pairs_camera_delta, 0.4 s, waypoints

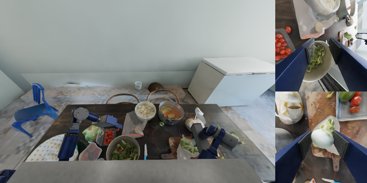R 418 369 652, 23 62 75, -4 78 -63, 45. L -139 263 662, 59 51 63, 80 -29 -52, 33. Base. Camera 858, 0 -76 -65

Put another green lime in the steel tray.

R: position x=+47 y=+43 z=-39 rotation rx=-5.3 ry=+10.6 rz=+26.7 grip=-14 | L: position x=+0 y=+0 z=+0 grip=+1 | base forward=+0 left=+0 turn_left=+0.0
